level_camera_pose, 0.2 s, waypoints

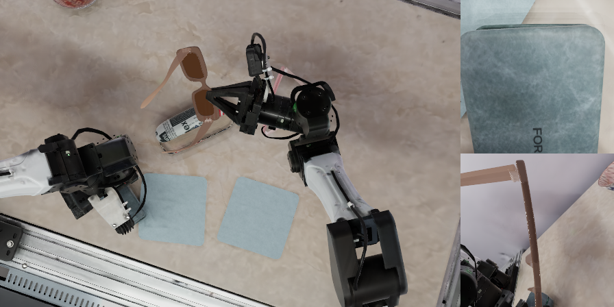R -28 950 238, -97 2 25, 18 75 63, 3. L -240 1087 77, 10 98 -14, -83 1 -56, 93. Camera 1125, 0 99 14, 100 0 0
R493738309403502525518575563003 L440772269510598486417501444093

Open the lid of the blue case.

R493736310403500526518573566000 L440772269510599486417501444094
